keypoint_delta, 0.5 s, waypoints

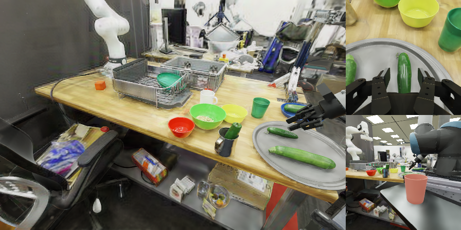R 483 384 543, -60 75 28, 42 0 91, 47. Camera 454, 1 54 84, 100 -2 0

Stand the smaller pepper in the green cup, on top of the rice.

R491544506499499494501499503
